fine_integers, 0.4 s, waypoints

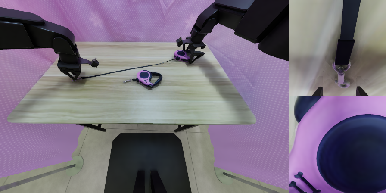R 689 -249 13, 0 1 -100, 99 13 0, 99. L 513 374 27, -13 40 -91, -95 -32 -1, 30. Base. Camera 219 23 327, 50 0 -87, 0 -100 0
68950,-24908,1343,-20683,-23601,-66,9947,51335,37361,2676,-23153,16508,5009,3010,0,0,0

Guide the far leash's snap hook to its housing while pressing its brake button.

68994,-24714,1505,-20651,-23638,-126,9938,51335,37361,2676,-23127,16408,5018,2987,0,1,2
